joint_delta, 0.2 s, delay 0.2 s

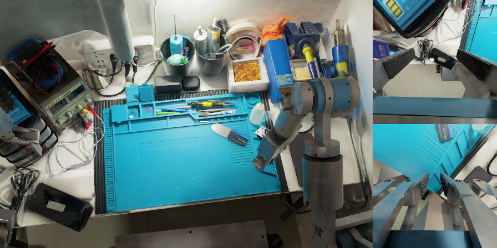R joints 123 -104 -91 -94 -14 127 -35, 361 -202 59, 0 0 -100, 57 -82 0, 28. L joints -123 -80 109 -116 -33 141 -37, 409 394 174, -2 -2 -100, -1 -100 2, 92. Camera 59 39 1000, 42 -5 -90, -11 -99 0

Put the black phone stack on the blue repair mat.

R500500500500500500500499 L550457481487571487427500
